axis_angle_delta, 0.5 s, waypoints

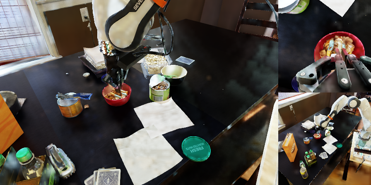R 639 70 66, 0 -2 -100, -2 100 -2, 8. Camera 219 491 493, 48 -63 -61, -82 -58 -4

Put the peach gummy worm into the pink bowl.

position: 1.3 -0.2 -0.7; rotation: 0.52 0.21 -0.83 1.8; gripper: 0.0
